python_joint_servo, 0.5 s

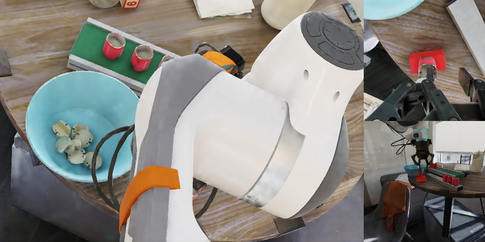R joints 1 4 -29 -108 1 112 120, 511 -276 78, 0 -1 -100, 53 -85 1, 42. Camera 298 0 711, 40 -34 -85, -14 -94 31
arm.servo_j([0.012, 0.071, -0.511, -1.883, 0.009, 1.954, 2.097])
arm.gripper.move(0.042)

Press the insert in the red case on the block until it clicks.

arm.servo_j([0.010, 0.083, -0.512, -1.901, 0.013, 1.981, 2.096])
arm.gripper.move(0.041)
